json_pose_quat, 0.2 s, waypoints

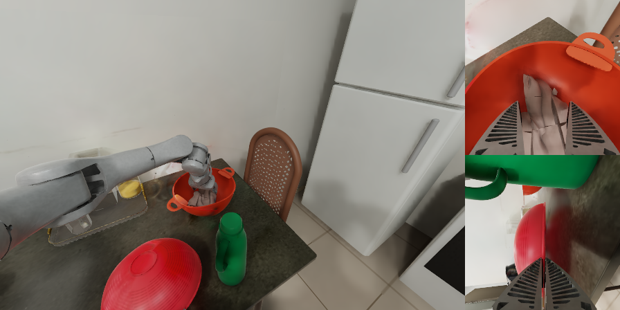R 234 148 69, 61 77 -19, -12 -15 -98, 3. L 707 152 70, 50 4 -87, -11 -99 -11, 91. Base. Camera 48 24 679, 85 0 -53, 0 -100 0
{"right": {"position": [0.234, 0.148, 0.069], "rotation": [0.601, -0.729, 0.253, -0.207], "gripper": 0.003}, "left": {"position": [0.707, 0.152, 0.070], "rotation": [0.037, -0.963, 0.067, -0.256], "gripper": 0.091}, "base": [0.000, 0.000, 0.000]}

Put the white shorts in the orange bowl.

{"right": {"position": [0.234, 0.147, 0.069], "rotation": [0.603, -0.727, 0.254, -0.209], "gripper": 0.000}, "left": {"position": [0.706, 0.153, 0.069], "rotation": [0.033, -0.964, 0.067, -0.257], "gripper": 0.112}}
